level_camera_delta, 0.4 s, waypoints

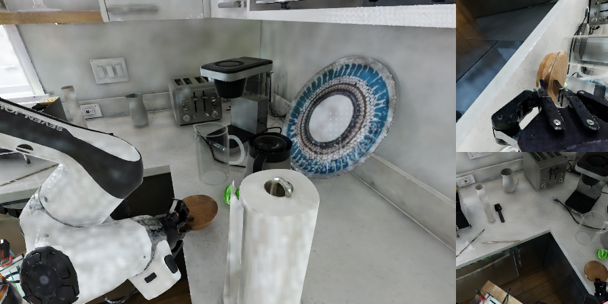R -111 444 407, 25 60 76, 20 -80 56, 21. Camera 514, -1 51 86, 100 2 0

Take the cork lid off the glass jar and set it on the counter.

R500523502502499497482
